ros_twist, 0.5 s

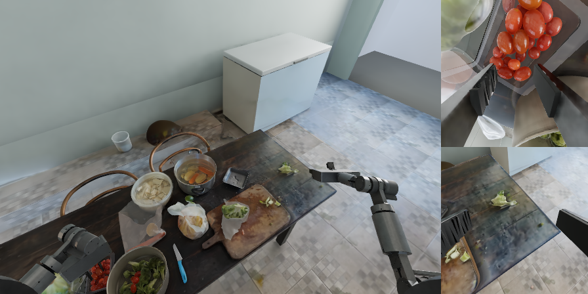R 712 -500 265, 73 1 -68, 1 -100 -1, 96. L 309 526 89, -15 4 -99, 74 -65 -14, 39. Base. Camera 61 -1 1090, 71 0 -71, 0 -100 0

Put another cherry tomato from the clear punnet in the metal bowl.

right_twist: {linear: {x: 0.000, y: 0.000, z: 0.000}, angular: {x: 0.00, y: 0.00, z: 0.00}}
right_gripper: {position: 0.096}
left_twist: {linear: {x: -0.002, y: 0.003, z: -0.015}, angular: {x: 0.01, y: 0.00, z: 0.02}}
left_gripper: {position: 0.023}
cmd_vel: {linear: {x: 0.000, y: 0.000}, angular: {z: 0.000}}
